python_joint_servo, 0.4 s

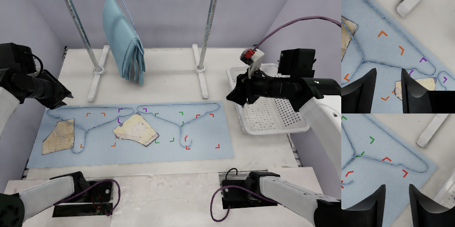R joints -1 71 62 -42 -36 -27, 306 -227 213, 53 57 -63, 67 -74 -10, 30. L joints 12 74 65 -49 -5 -33, 299 365 187, 50 20 -84, 67 -71 23, 30. Camera -10 7 692, 44 -3 -90, -1 -100 3
right.servo_j([-0.025, 1.241, 1.089, -0.724, -0.620, -0.478])
right.gripper.move(0.030)
left.servo_j([0.212, 1.287, 1.143, -0.856, -0.092, -0.580])
left.gripper.move(0.030)

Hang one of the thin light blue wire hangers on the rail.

right.servo_j([0.023, 1.440, 1.188, -0.882, -0.767, -0.943])
left.servo_j([0.323, 1.463, 1.240, -0.979, -0.001, -0.591])
